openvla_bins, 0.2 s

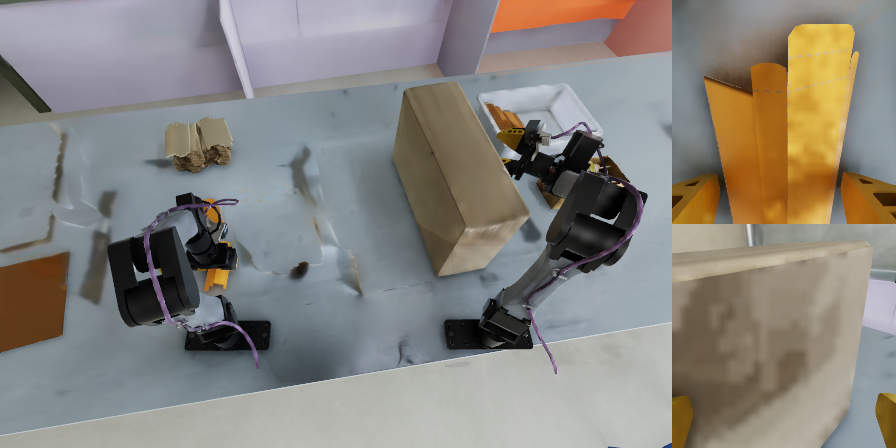R 397 -190 879, -82 -45 34, 56 -71 43, 93. L -317 113 939, 1 49 87, 100 -1 -1, 59. Camera 879, -1 -50 -87

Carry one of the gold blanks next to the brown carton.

128 128 128 128 128 128 255 129 127 125 128 128 128 158
